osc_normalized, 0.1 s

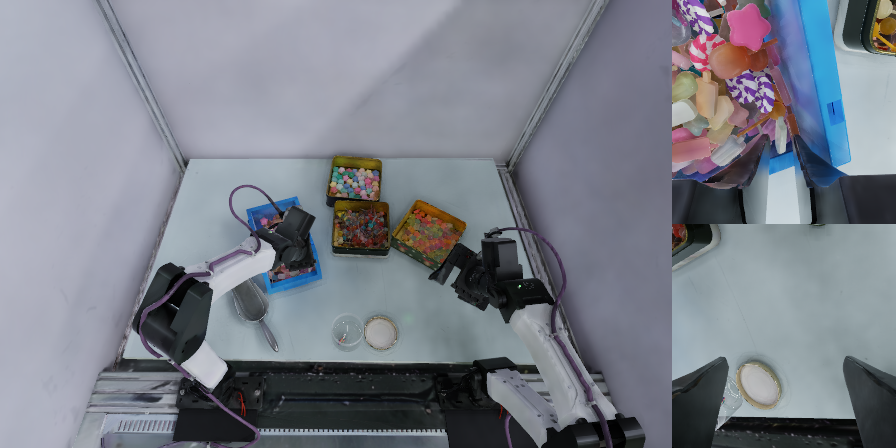R 222 -239 135, 59 19 -79, -34 -83 -45, 84. L 313 113 76, 49 -15 -86, 10 -97 23, 16. Camera -159 30 951, 56 0 -83, 0 -100 0

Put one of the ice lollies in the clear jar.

[0.000, 0.000, 0.000, 0.000, 0.000, 0.000, -1.00, 0.000, -0.004, -0.016, 0.000, 0.000, 0.000, 0.64]
